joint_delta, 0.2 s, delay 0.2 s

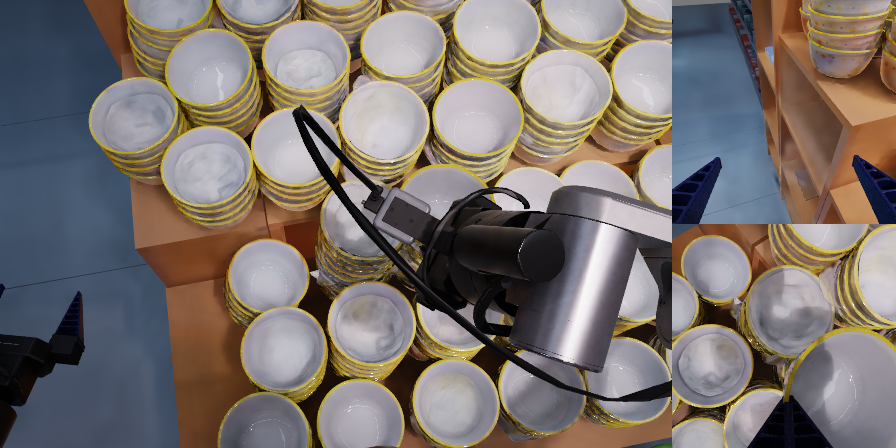R joints 51 -126 -99 -125 -110 75 -78, 363 -179 353, 47 22 -85, 74 -62 25, 3. L joints 10 42 27 -136 59 50 92, 432 308 236, 91 -28 -30, -29 -96 2, 103. Camera 131 -30 1023, 38 -7 -92, -19 -98 0

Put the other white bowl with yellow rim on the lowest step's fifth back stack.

R555658538552493510274497
